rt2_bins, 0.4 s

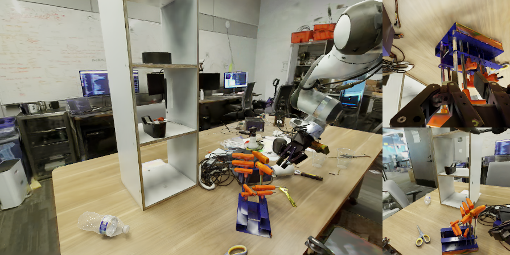R 456 -320 192, 21 61 -76, -93 37 4, 25. Camera 80 429 587, 78 -55 -29, -58 -82 -1

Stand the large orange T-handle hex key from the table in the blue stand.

0 128 128 128 128 128 128 175
